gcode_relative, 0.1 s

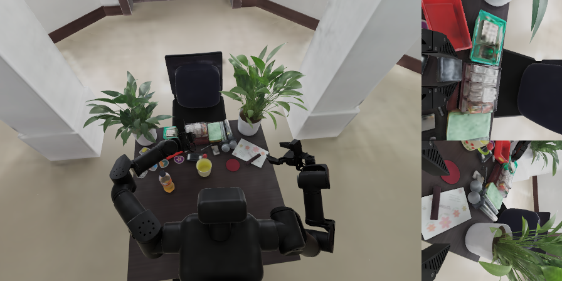R 478 -332 217, 63 52 -58, 63 -77 0, 108. L 622 146 146, 54 2 -84, 19 -98 10, 42. Camera -106 32 1323, 51 -2 -86, -4 -100 0

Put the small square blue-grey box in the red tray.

T2 G91 G1 X0.0 Y3.5 Z-1.9 A0.1 B0.2 C0.4 S29.0
